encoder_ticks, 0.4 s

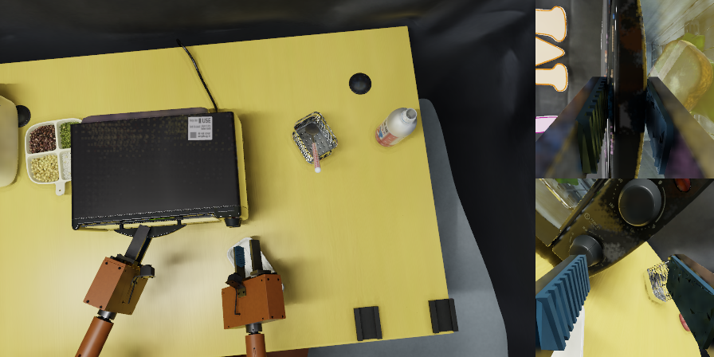R joints 89 -90 -129 -94 -49 28 1, 396 -21 124, 92 30 -25, 39 -56 73, 49. L joints -51 -97 123 -117 90 18 17, 387 188 197, 97 -15 -19, -20 -6 -98, 21. Camera 427 -65 1100, 14 3 -99, 20 -98 0
3061,1020,577,980,1487,2364,2062,49,1469,942,3451,714,3078,2248,2247,21

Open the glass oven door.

3128,1128,499,917,1608,2396,1890,46,1488,944,3437,731,3249,2238,2079,14
